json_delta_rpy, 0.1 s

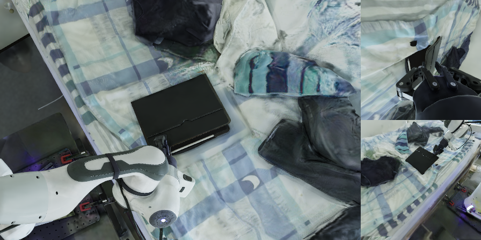R 493 -55 80, 28 61 -74, 7 76 65, 37. Camera 460 -222 1353, 8 16 -98, 89 -46 0

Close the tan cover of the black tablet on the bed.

{"arm": {"position": {"x": -0.2, "y": -2.7, "z": -5.1}, "rotation": {"roll": 0.7, "pitch": -0.1, "yaw": 0.0}}}
